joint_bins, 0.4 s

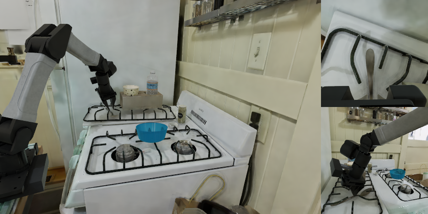R joints 46 122 95 -39 -8 -48, 337 338 68, 18 38 -91, 98 5 22, 20. Camera 175 -539 367, 44 84 -31, 89 -45 4

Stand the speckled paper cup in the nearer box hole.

128 128 128 128 128 128 67
